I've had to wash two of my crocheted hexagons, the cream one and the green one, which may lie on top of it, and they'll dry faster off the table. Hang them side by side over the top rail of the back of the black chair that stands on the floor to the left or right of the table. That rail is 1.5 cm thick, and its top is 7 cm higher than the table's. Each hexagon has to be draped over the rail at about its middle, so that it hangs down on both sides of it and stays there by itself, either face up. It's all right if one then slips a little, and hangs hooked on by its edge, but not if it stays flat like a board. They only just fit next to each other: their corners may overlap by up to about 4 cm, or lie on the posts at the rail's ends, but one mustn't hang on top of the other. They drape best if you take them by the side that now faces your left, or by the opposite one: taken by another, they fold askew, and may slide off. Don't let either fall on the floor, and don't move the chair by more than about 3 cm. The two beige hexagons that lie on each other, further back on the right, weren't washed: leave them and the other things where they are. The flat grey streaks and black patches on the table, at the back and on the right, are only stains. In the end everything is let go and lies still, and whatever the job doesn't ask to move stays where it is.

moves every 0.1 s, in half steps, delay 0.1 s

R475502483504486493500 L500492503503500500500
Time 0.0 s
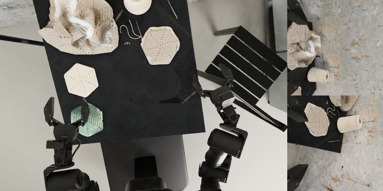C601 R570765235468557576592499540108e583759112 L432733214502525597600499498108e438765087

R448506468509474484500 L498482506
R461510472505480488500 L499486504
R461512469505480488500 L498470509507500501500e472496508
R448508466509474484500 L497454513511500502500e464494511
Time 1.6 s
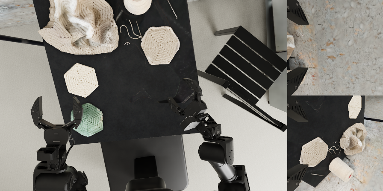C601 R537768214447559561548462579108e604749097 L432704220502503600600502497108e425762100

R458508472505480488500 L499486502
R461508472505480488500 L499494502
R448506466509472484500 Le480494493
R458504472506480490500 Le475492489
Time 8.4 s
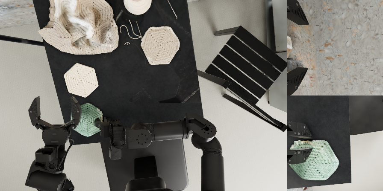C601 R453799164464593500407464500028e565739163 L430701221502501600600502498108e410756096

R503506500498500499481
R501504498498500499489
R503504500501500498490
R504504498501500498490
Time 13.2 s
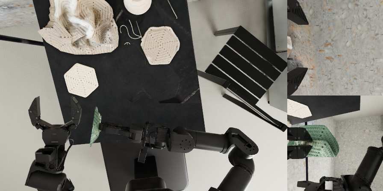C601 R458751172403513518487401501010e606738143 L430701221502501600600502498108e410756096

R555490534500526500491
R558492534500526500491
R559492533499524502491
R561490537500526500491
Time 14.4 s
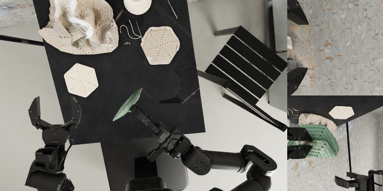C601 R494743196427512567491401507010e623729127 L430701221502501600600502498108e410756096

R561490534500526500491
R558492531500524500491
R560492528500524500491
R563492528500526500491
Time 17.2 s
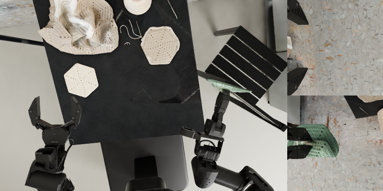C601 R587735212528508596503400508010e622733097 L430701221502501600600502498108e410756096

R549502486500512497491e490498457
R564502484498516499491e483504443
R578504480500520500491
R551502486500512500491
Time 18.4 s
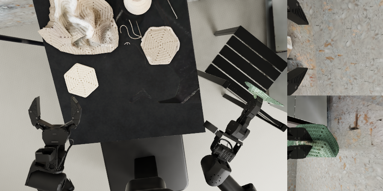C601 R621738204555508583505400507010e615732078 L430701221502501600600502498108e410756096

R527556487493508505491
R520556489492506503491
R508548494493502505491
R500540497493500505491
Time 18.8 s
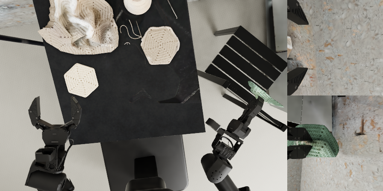C601 R626748202558514580508401511010e610735074 L430701221502501600600502498108e410756096

R500536494495500503491
R498532496
R498528496496500502491
R498522499
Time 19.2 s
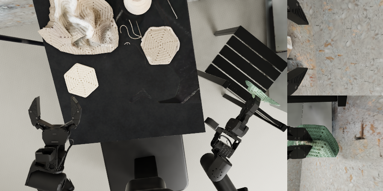C601 R626754201558517580510401514010e608736073 L430701221502501600600502498108e410756096

R498516499496500502491
R498516499
R498516499
R498518499497500503491
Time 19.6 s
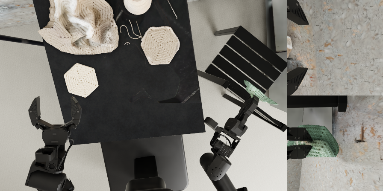C601 R626758201558519579511402516010e608736073 L430701221502501600600502498108e410756096

R498514499
R500504500
hold
hold
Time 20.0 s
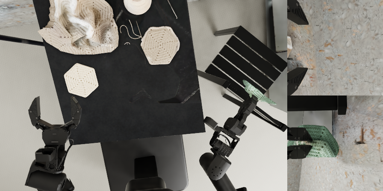C601 R626760201557521579512402517010e607736073 L430701221502501600600502498108e410756096

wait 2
R493528483492502506491
R488552468482502511491
R489546472485502511491
R487540475487500510491
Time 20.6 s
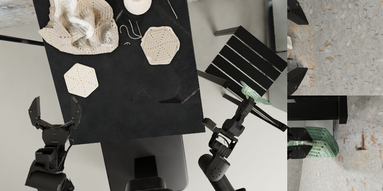C601 R625765198557528577517404522010e607736072 L430701221502501600600502498108e410756096

R479552472484500513491
R478558470485500511491
R483556474489500506491
R489556482492500503491
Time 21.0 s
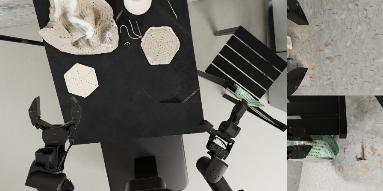C601 R621774193555539574524408531010e606735070 L430701221502501600600502498108e410756096

R492554488495500503491
R490542487
R487534481
R489522485
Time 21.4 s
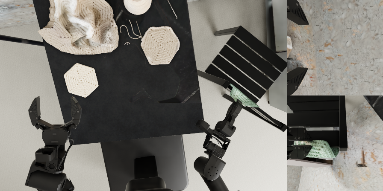C601 R619784190554543573525410534010e603736068 L430701221502501600600502498108e410756096

R489516482
R487512481501500498491
R489512482
R489512485501500498491
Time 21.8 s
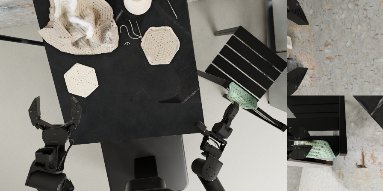C601 R617787187554542573525409534010e600736065 L430701221502501600600502498108e410756096

R490508487
R490512487
R494508489501500498491
R494510492
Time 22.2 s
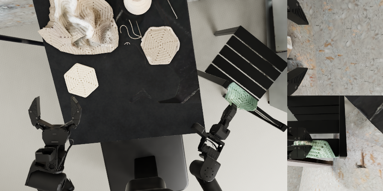C601 R615789185554541573524409533010e598736064 L430701221502501600600502498108e410756096

R494516492
R497512495
R498506499e509498505
Re509498505
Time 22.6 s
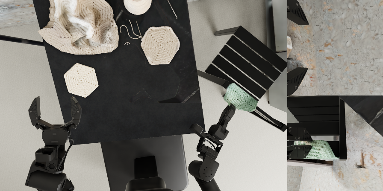C601 R615791184555541573524409533010e597736063 L430701221502501600600502498108e410756096

hold
hold
hold
R500502500500500500514
R502504504500500500507
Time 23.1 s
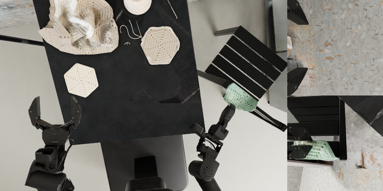C601 R615791184555541573524409533010e598736063 L430701221502501600600502498108e410756096

R502508504500500500517
R503510503500500500512
R493502486500500500513
R482492472500500500508
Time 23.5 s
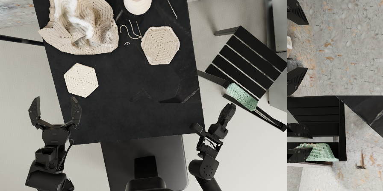C601 R615792184554540574524408532026e598736064 L430701221502501600600502498108e410756096

R472452484499490502511
R467414501499482502508e562444495
R463400515498476499511e573438505
R454412516498474499508
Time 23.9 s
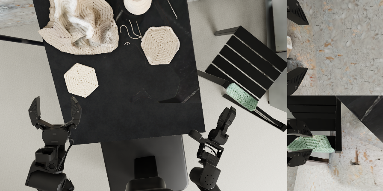C601 R609780183548541578522409535037e604729062 L430701221502501600600502498108e410756096

R448440521498474499509
R441466526496476499506
R445478524494480500500
R442484527496480502500
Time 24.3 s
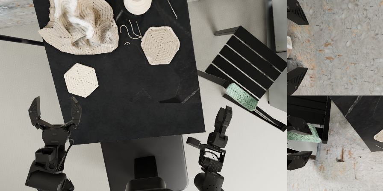C601 R599769187535542584515409539046e613722064 L430701221502501600600502498108e410756096

R437490533497478500500
R433492535497476500500
R458496522497486500500
R458494522497486500500e501512517
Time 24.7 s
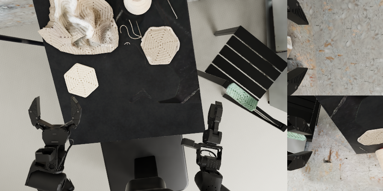C601 R586767193521545587509411544047e618724072 L430701221502501600600502498108e410756096

R444494528497480500500e505516525
R437490533498478499500
R463494521498486499500
R459494523497486500507
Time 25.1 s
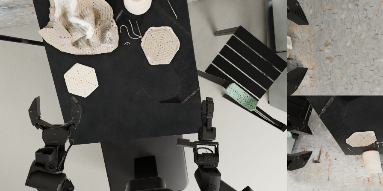C601 R575766198510547588503412547047e619727078 L430701221502501600600502498108e410756096

R444494528496482499507
R435488536497478500505
R459494523500486500500
R460492521498486499500
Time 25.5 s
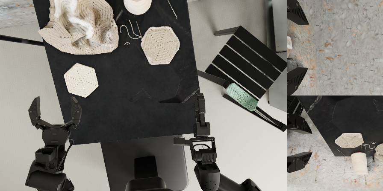C601 R565765203499550587497413550053e620730086 L430701221502501600600502498108e410756096

R444498525496480499500
R434490533498478499500
R434494530497476497500
R433494529496476499500
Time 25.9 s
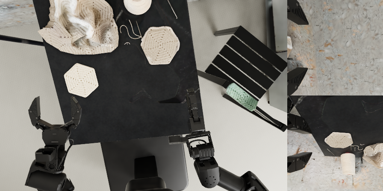C601 R553764208488553584489415551053e621733094 L430701221502501600600502498108e410756096

R438494529497478497500e491520545
R435494526498478496505e488522545
R434498525497476497505
R438498523497478497500
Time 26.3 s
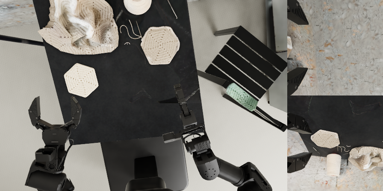C601 R539764212474556579479417552055e619736104 L430701221502501600600502498108e410756096

R441498523498478496500
R432500521498476496500
R440500520498478496500
R437502517497478495500
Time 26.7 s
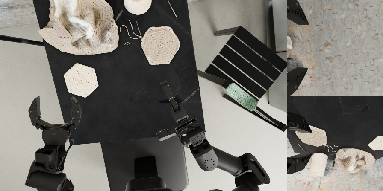C601 R526765216463558572468419549057e617739114 L430701221502501600600502498108e410756096

R433504516497476495500
R439500516498478496500
R442504516498478493500
R433506513498476493500
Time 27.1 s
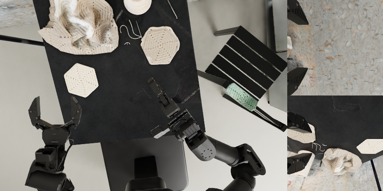C601 R514766218455561565458421545057e613741123 L430701221502501600600502498108e410756096

R440504512500478494500
R440506509498478493500
R434510506497476492500
R440506509498478493500
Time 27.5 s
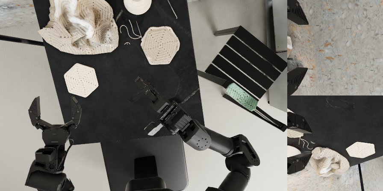C601 R500768219447566554445425538057e606743135 L430701221502501600600502498108e410756096

R441508507498478493500
R434512503499476492500
R442510503499478492500
R442512503498478493500
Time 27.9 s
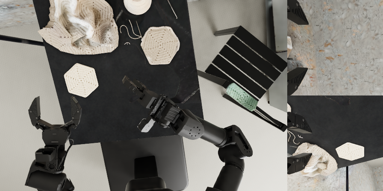C601 R487770219443569544436429528057e598743145 L430701221502501600600502498108e410756096

R435514505499476492500
R441512502499478492500
R441510502499478492500
R435514502498474490500
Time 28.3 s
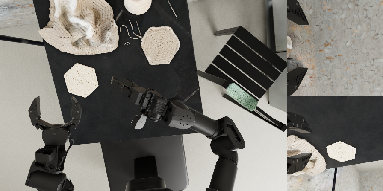C601 R475773219441573533428433517057e588741155 L430701221502501600600502498108e410756096

R441510502497478492500
R442508506499478492500
R441512502499478492500
R443510501498480493500
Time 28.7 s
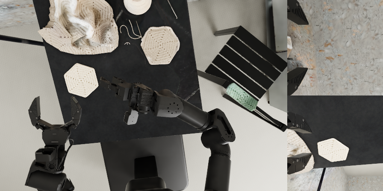C601 R462776219441577522422438505057e576736164 L430701221502501600600502498108e410756096

R466506502498488496500
R475504505498490496500
R473506501498490496500
R472504502500490497500
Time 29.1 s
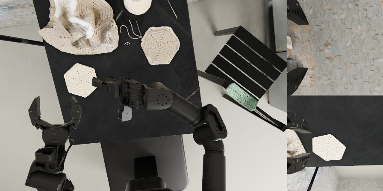C601 R455778219442580515419441498057e567731169 L430701221502501600600502498108e410756096

R477504502500492497500
R483504501500494497500e482472518
R484502500500494497500e484472518
R490504505501494496500
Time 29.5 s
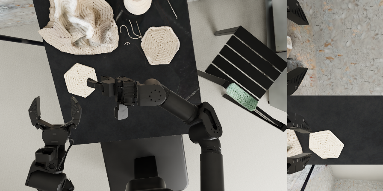C601 R450779218442581511419442493057e561727172 L430701221502501600600502498108e410756096

R487502502
R486504501498496499500
R490504499
R496500502
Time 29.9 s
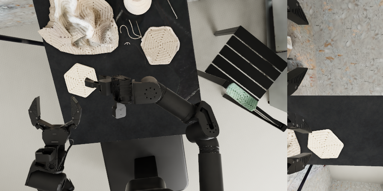C601 R448779218443582509418444490057e558724174 L430701221502501600600502498108e410756096

Re500488506
Re502488507
R503500503
hold
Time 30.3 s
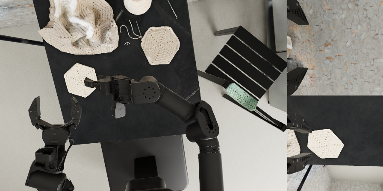C601 R447779219443582509418444490057e557723175 L430701221502501600600502498108e410756096

hold
hold
hold
hold
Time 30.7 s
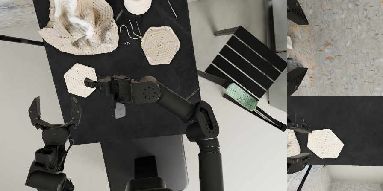C601 R447779218443582509418444490057e557722175 L430701221502501600600502498108e410756096

hold
R500530500501498493493
R502556501500498487493
R501544498501498490495
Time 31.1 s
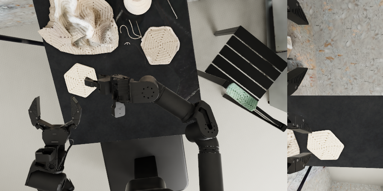C601 R447783219445583509416446490054e556722175 L430701221502501600600502498108e410756096

R501536498502498491488
R501538498501498490489
R501540496499498492492
R500528500501498493500
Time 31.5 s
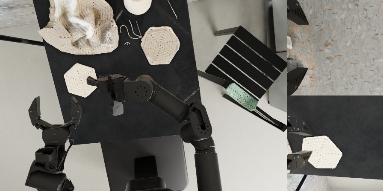C601 R448791219451587509413452489043e551721174 L430701221502501600600502498108e410756096

R500524500e490488505
R498520499e496488505
R506516502
R504514501
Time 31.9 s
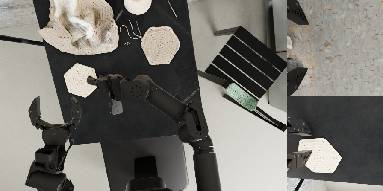C601 R447796218453588508412454488042e548720175 L430701221502501600600502498108e410756096

R500514503
R500510500
R500506497
R501508498
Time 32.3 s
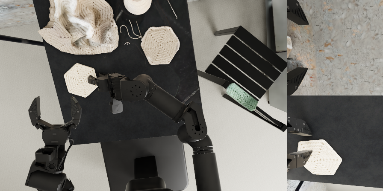C601 R448797219453588509412454488042e548720175 L430701221502501600600502498108e410756096

R501510498500500500481
R503512497500500500481
R504514495498500499470e502494504
R505514497500500497479e499492504
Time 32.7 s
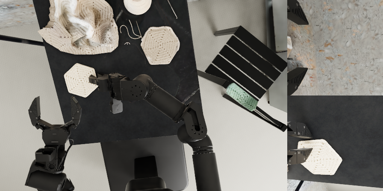C601 R447798219452587508413453488024e548720174 L430701221502501600600502498108e410756096

R507510501501500496481
R504506501501500498490
R504506501500500500492
R503506500500500500492
